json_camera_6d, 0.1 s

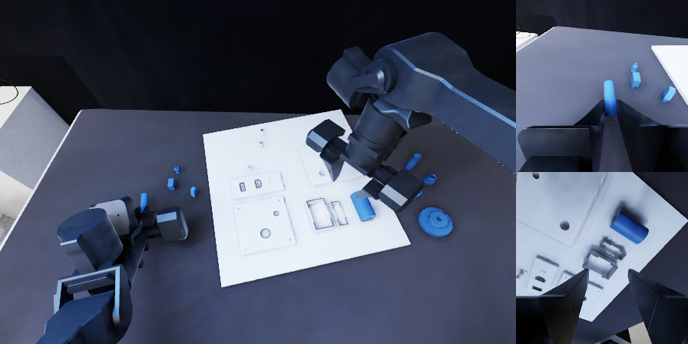R 163 25 481, -2 58 81, 67 61 -42, 46. L -237 81 535, -16 -42 89, 98 -19 8, 11. Camera 538, -4 -53 -85
{"right": {"position": [0.163, 0.025, 0.481], "rotation": [0.743, -0.536, 0.402, 0.669, 0.613, -0.420], "gripper": 0.046}, "left": {"position": [-0.237, 0.081, 0.535], "rotation": [-0.137, -0.887, -0.441, 0.978, -0.191, 0.081], "gripper": 0.011}}

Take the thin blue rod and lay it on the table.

{"right": {"position": [0.163, 0.025, 0.480], "rotation": [0.742, -0.537, 0.402, 0.670, 0.612, -0.420], "gripper": 0.046}, "left": {"position": [-0.247, 0.086, 0.534], "rotation": [-0.156, -0.881, -0.448, 0.970, -0.221, 0.097], "gripper": 0.005}}
